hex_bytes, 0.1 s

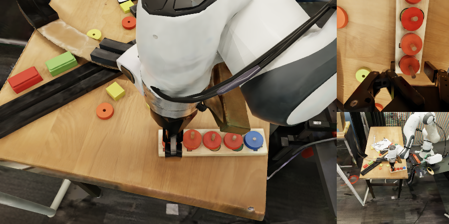R 8 507 205, 0 100 0, 1 0 -100, 53. Camera 544, 0 89 46, 100 0 0

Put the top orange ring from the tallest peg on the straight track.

800800800800800800C29
